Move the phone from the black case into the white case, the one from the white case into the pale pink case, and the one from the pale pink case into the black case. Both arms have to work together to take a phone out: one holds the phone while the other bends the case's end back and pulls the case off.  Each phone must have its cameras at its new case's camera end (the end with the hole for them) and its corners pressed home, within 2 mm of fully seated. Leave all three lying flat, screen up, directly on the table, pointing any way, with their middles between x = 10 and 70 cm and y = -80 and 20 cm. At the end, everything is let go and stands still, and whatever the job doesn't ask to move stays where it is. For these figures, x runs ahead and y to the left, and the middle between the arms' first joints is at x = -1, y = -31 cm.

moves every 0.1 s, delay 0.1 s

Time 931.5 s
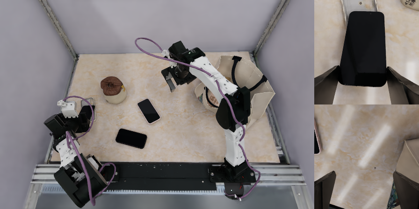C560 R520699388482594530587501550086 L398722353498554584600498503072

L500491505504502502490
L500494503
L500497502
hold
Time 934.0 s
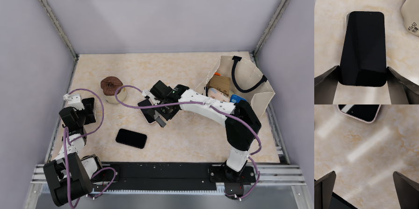C560 R504714351474594520564501577086 L400722363482550585598501520072

R498492501502500502500 L494513497500495500490
R498492501 L494513498500495501490
R498494501 L494509499501495501490
R498497500 L494511498500495500490
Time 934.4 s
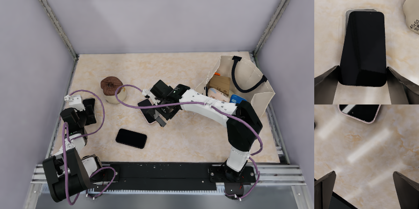C560 R504712351473594522564501577086 L400724363482549585598501520072

R498499500 L494513496499495500490
L495513495498495500490
L496512494498495500490
L496510493497495499490
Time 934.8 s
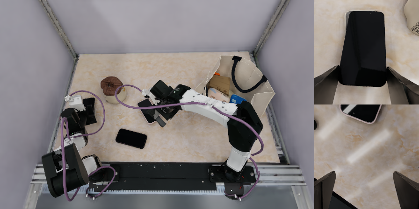C560 R504712351473594522564501577086 L399725364481548586598502520072

L496510493497495499490
L496510493497495499490
L496510493497495499490
L496510493497495499490
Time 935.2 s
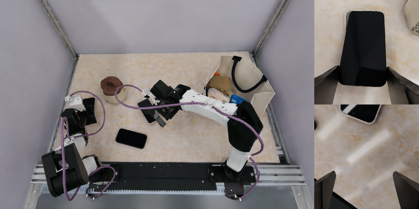C560 R504712351473594522564500577086 L400725364481547586598501520072

L497509493497496499490
L497509494496497500490
L497508494496497500490
L498507495496498500490
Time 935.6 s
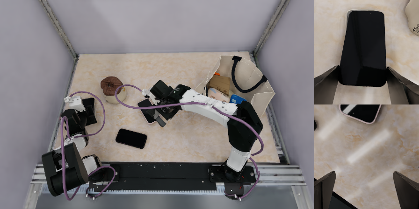C560 R504712351473594522564501577086 L399726364480547586597500523072

L500505496
L501503497
L502500500
L503500500
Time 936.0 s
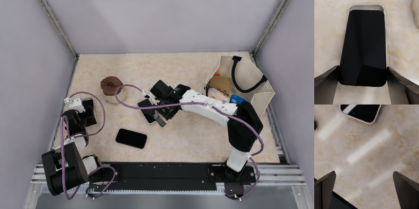C560 R504712351473594522564501577086 L398727363477549584597501525072

L503500500
L502500500
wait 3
L503500501
L504499501
L503499502
